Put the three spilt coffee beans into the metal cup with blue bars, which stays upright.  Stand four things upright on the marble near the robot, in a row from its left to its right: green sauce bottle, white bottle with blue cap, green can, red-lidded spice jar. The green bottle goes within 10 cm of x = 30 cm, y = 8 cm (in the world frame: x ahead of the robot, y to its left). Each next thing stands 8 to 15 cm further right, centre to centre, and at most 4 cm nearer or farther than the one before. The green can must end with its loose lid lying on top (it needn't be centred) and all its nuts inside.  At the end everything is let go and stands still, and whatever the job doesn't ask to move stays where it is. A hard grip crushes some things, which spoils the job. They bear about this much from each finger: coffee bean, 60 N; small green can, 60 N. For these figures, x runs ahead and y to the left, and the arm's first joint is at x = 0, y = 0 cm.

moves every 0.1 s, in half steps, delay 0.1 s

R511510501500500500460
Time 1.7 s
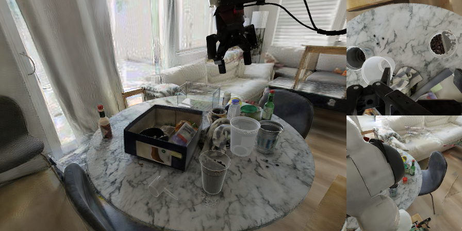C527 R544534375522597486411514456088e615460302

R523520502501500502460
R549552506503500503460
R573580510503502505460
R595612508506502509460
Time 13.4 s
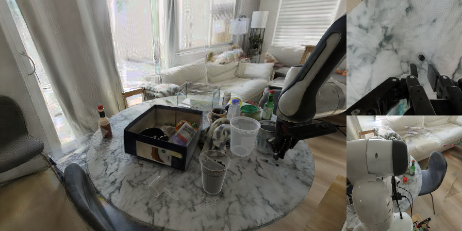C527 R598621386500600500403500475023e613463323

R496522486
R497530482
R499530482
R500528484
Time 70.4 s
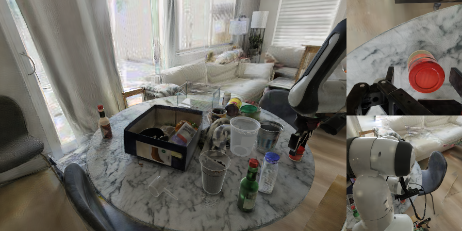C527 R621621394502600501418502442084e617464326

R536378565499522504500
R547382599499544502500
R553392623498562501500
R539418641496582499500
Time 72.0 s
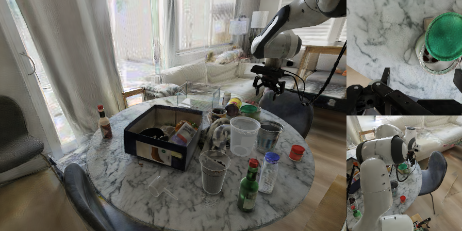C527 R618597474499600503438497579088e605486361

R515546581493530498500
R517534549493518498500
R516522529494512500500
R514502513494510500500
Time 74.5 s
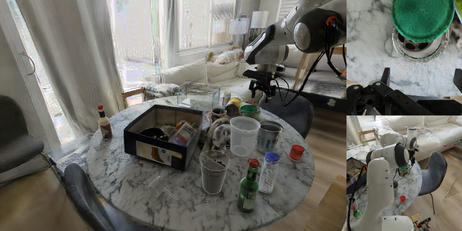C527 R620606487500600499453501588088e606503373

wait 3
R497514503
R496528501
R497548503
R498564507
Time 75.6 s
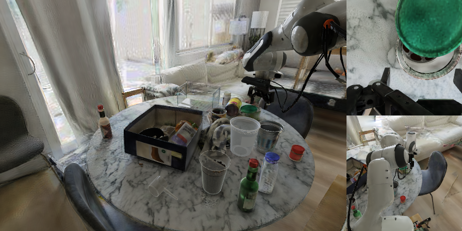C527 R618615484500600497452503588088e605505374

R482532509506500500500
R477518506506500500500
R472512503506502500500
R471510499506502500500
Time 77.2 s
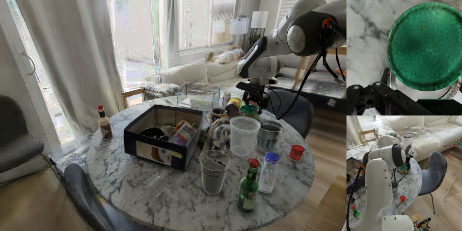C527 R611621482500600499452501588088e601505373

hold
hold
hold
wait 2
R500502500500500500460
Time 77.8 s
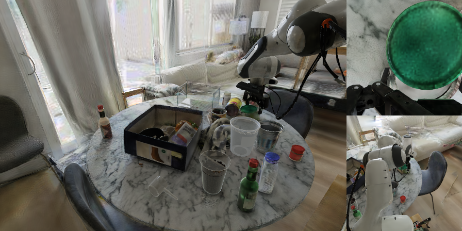C527 R611620482500600499452501588088e601505373

R501502502500500500460
R502500501500500500460
R501502502500498500460
R501502502500500500460
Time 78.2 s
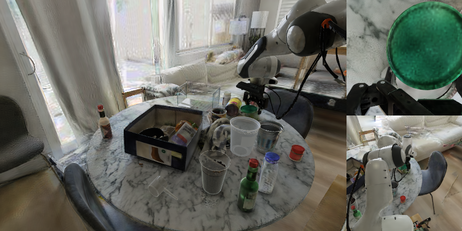C527 R611620482500600500452500588081e601505373

R501502502500500500460
R500490500
R502478499
R503452489
R506428476
R511412441500498500490
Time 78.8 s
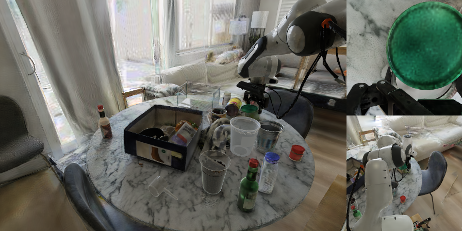C527 R612619482501600500452500588081e601504372

R516404405498494501490
R524410363496484501490
R530420337496476501490
R531434318499466502490
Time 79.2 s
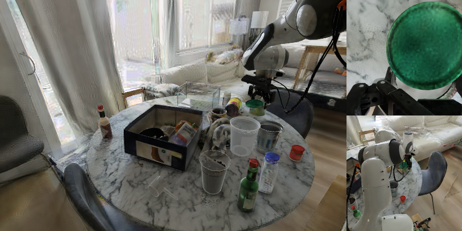C527 R615608474501600500449500586081e602493365

R530444308499458502490
R527450305501450502490
R526452307501444502490
R522452310503440503490
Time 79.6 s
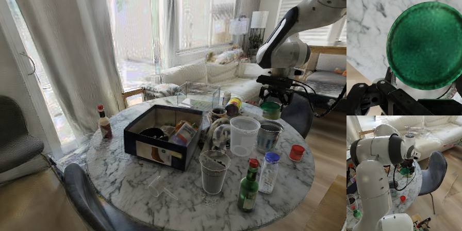C527 R622603450501600498433502574081e607476349

R521452312505438503490
R516454316505436503490
R508456318505434505490
R494458326507436504490
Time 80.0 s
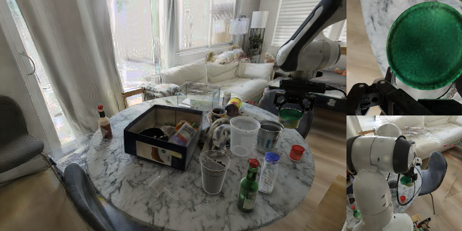C527 R627600423502600496413504550081e616465330

R481462333508438506490
R463470351510442506490
R448476365510448506490
R424490384511452503490
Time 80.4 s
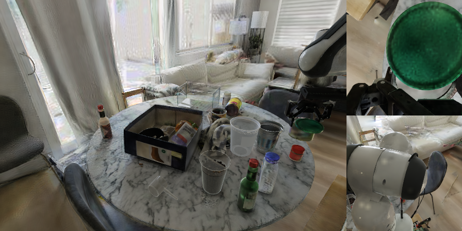C527 R624598398501600495402502521081e627461308

R405502399511454501490
R398520419510460499490
R396534436510466499490
R417548460510476497490
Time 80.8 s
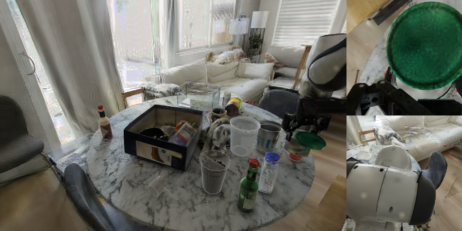C527 R609602381499600496400499498081e631461296

R436558477508488498490
R464564497505496497490
R482568509
R494562518
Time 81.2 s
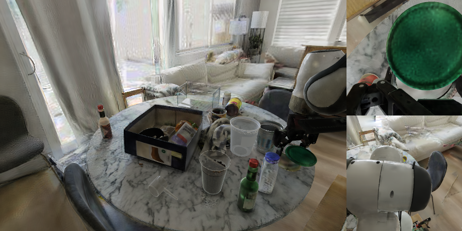C527 R599611374499600499401498489081e628461301

R497554521
R500540523
R499528527
R499518529
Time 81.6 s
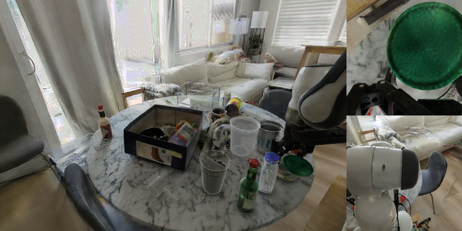C527 R599619373500600498401500490081e621460312

R500510531
R500500500500500500490
hold
hold
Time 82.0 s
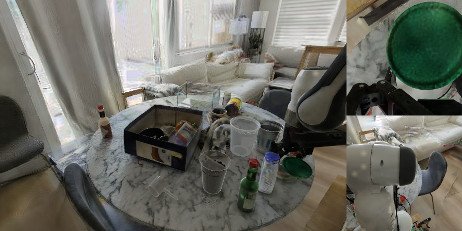C527 R599620373500600498400500490081e620461315

hold
R500500500500500500514
R500498500500500500508
R500498515500500500508
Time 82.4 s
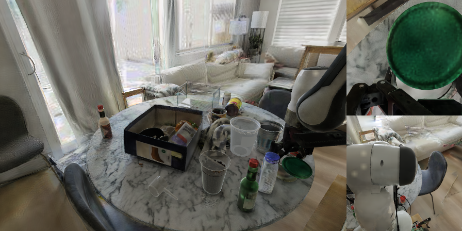C527 R599621373500600498400500490086e619461315

R498496532
R495482551
R494468564
R496444557
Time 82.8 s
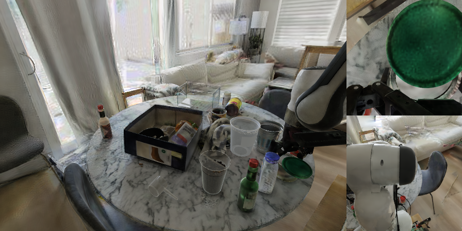C527 R598620374499600499400499490088e620461315

R498424546
R500388533
R504356524
R507342517
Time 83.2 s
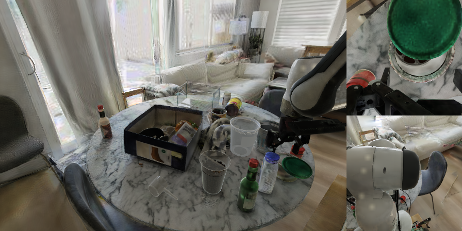C527 R597613379500600497401500489088e623461309

R507340511504504501500
R508358506506504498500
R509380504505504497500
R514408505505504495500
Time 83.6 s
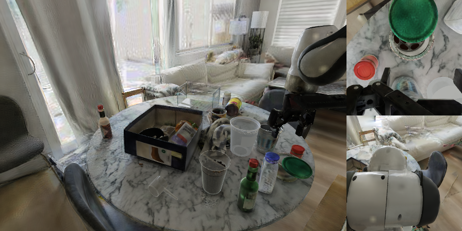C527 R596592380497600497401497488088e635462290

R516430506504506493500
R519452509502506493500
R519466509502506493500
R520474511502506491500
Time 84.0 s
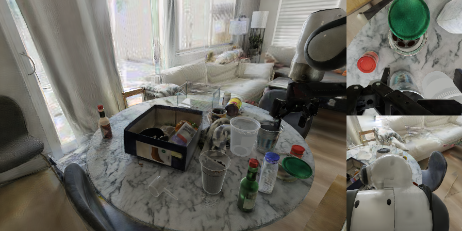C527 R596586380496600497401496488088e639464284

R518476512502506491500
R518478512502506491500
R518478512502506491500
R515480510502504493500
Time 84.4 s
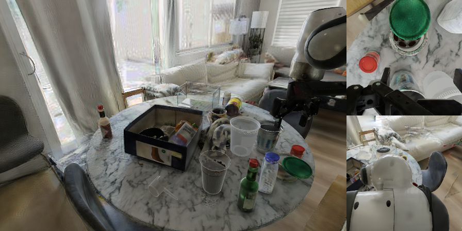C527 R596585380498600497401497489088e639465283

R510486508
R505492503
hold
hold
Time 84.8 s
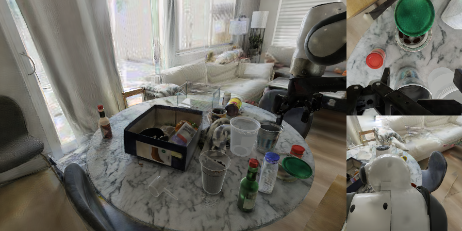C527 R598583381500600498400500490088e638465282

hold
hold
hold
hold
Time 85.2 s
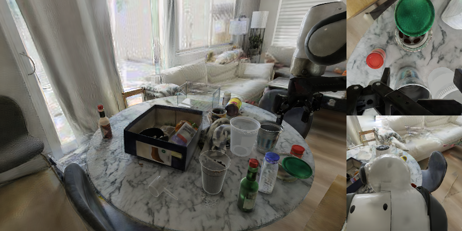C527 R598583381500600498400500491088e638465282

hold
hold
hold
hold
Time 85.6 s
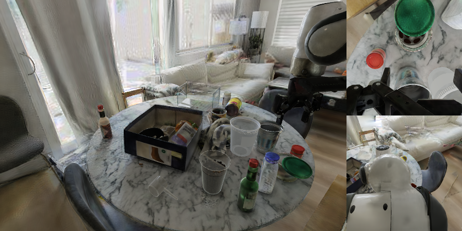C527 R598583381500600498400500491088e638465282

hold
hold
hold
hold
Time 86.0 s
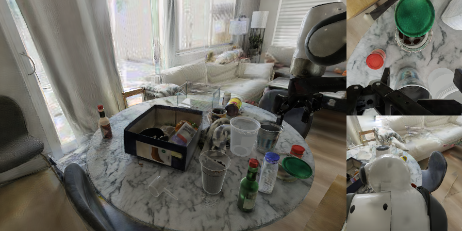C527 R598583381500600498400500491088e638465282

done
